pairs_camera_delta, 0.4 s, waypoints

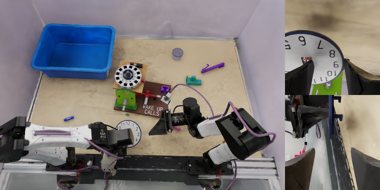R 42 156 902, -98 13 15, 15 4 99, 62. L -101 178 908, 14 26 96, -99 -2 15, 52. Camera 963, 2 -47 -88

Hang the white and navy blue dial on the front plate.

R: position x=+0 y=+5 z=-3 rotation rx=-1.5 ry=-0.5 rz=-0.8 grip=+1 | L: position x=+0 y=+0 z=+0 rotation rx=+0.1 ry=+0.1 rz=+0.1 grip=-14
